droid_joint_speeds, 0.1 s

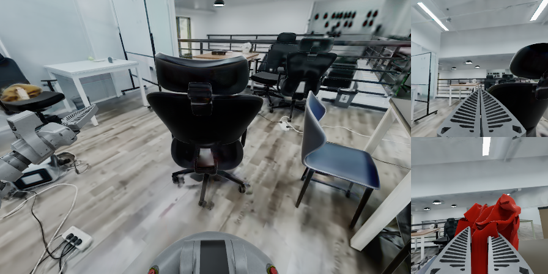R joints -85 -27 74 -135 53 -46 -8, 248 -738 1131, 80 -56 21, -56 -82 -9, 36. L joints 76 28 -37 -98 -38 10 -52, 451 428 946, 88 -41 22, -42 -91 -1, 0. Base. Head 0 33. Camera -120 23 1179, 84 0 -54, -1 -100 -1

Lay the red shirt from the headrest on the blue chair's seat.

[0.00, 0.00, 0.00, 0.00, 0.00, 0.00, 0.00, 1.00, 0.00, 0.00, 0.00, 0.00, 0.00, 0.00, 0.00, 1.00, 0.045, -0.025, 0.04, 0.00, 0.00]
